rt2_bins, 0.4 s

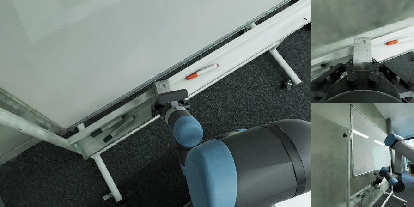R 570 -39 51, 54 -15 -82, -37 -93 -7, 53. Camera 366 154 1025, 22 -16 -96, -57 -82 0

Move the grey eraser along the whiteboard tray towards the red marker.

0 128 128 128 128 128 128 13
